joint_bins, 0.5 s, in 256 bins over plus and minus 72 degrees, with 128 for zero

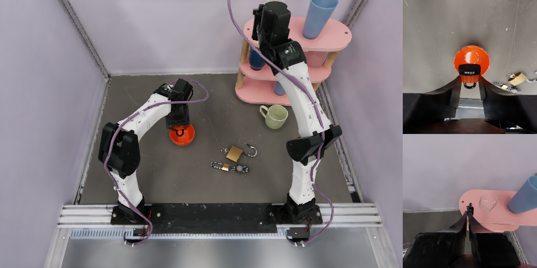R joints 23 114 141 -33 26 2, 533 -163 460, 99 -6 -12, -6 -100 1, 4. L joints -27 106 88 -57 -10 -32, 344 143 115, 30 4 -95, 11 -99 -1, 42. Camera -162 18 949, 49 3 -87, 0 -100 -4

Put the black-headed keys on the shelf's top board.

128 129 131 126 128 128 0 128 128 128 128 128 128 0
